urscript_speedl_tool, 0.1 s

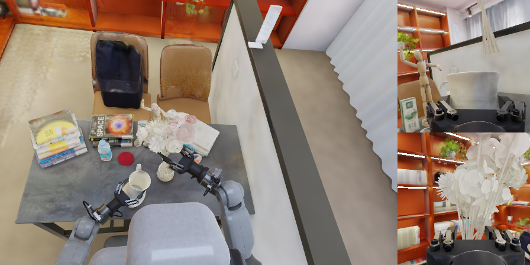R 17 883 450, -85 0 53, 53 1 85, 51. L -80 1157 404, 67 -4 74, 74 12 -66, 85. Camera 1342, 15 84 52, 99 -17 0

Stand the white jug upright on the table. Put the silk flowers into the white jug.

speedl(in_tool([-0.040, -0.127, -0.036, 0.21, -0.05, -0.01]), a=5) # right
rq_move(226) # right
speedl(in_tool([-0.011, 0.127, 0.103, 0.15, 0.23, -0.22]), a=5) # left
rq_move(130) # left
